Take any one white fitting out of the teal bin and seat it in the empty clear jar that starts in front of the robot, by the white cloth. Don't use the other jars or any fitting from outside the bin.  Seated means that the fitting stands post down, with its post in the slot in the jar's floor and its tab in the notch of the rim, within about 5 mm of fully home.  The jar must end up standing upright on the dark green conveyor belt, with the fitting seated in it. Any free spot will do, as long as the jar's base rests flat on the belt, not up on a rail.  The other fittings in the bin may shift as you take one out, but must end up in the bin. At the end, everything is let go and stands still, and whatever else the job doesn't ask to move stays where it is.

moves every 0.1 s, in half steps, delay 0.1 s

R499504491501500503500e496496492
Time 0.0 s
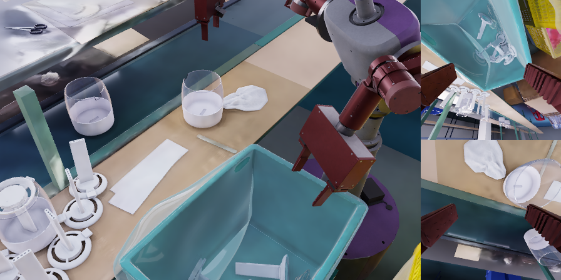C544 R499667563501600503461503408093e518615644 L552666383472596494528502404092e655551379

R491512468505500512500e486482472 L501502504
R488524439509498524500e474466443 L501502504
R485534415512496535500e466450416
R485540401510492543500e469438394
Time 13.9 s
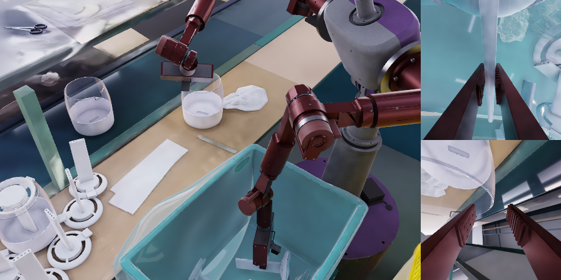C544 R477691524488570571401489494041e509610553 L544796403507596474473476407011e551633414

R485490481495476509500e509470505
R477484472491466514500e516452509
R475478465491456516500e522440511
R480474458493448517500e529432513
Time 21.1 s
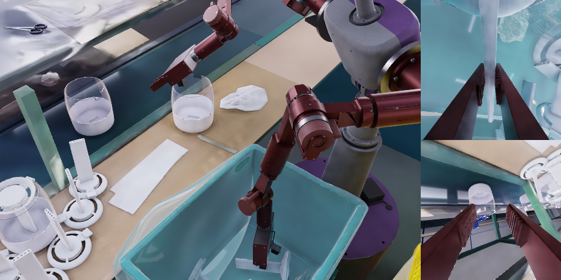C544 R454681501423563500482478404041e518581575 L544796403507596474473476407011e551633414

hold
hold
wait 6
R496498505502496501500e502496507
R486494519508486502500e507486525
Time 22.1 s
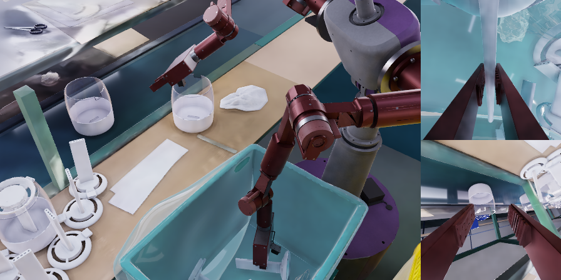C544 R454681500423563499483479404044e519581576 L544796403507596474473476407011e551633414

R477488539513474506500e515472551
R475486559518462508500e527460575
R487490574523454507500e536456591
R503496585525448506500e547456605
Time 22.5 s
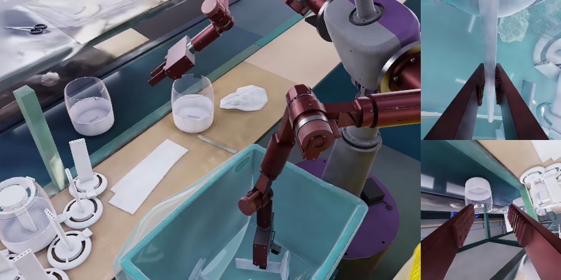C544 R450680509422561488507490401044e523575587 L544796403507596474473476407011e551633414

R528506591527444502500e555460612
R553518590525444500500e559468611
R574526584520446498500e561478605
R586530565514450496500e557486593
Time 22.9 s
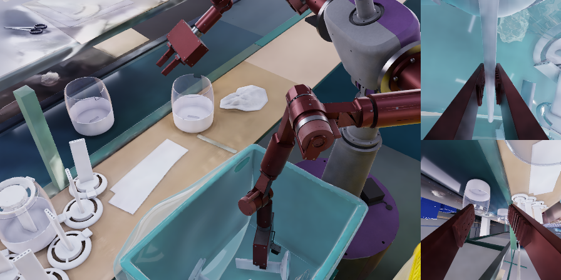C544 R459683528431565469548509413044e533567609 L544796403507596474473476407011e551633414

R588530553509458497500e550494581
R576524537505468497500e538498560
R548514521504480499500e525500535
R518504508503492499500e510500514
